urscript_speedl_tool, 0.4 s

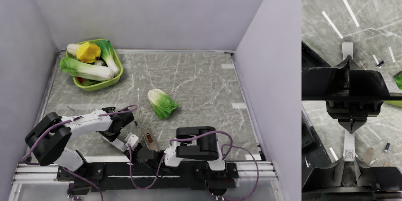R -92 950 294, -79 34 51, 54 0 84, 35. L -168 929 351, -36 91 23, 54 0 84, 3. Camera 969, 2 86 51, 100 -3 0

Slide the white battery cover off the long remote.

speedl(in_tool([0.000, 0.000, 0.000, 0.00, 0.00, 0.00]), a=5) # right
rq_move(188) # right
speedl(in_tool([0.008, -0.005, 0.011, 0.00, 0.00, 0.00]), a=5) # left
rq_move(248) # left
